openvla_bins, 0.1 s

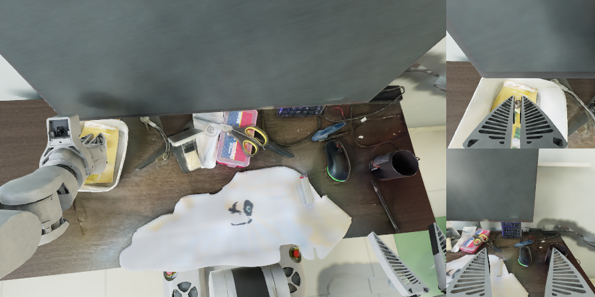R 353 166 558, -16 -78 60, 99 -10 13, 119. L -316 -25 707, -17 -32 93, 99 -9 15, 12. Camera 772, 11 -29 -95

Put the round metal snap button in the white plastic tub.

128 128 128 128 128 128 252 128 128 129 128 128 128 15
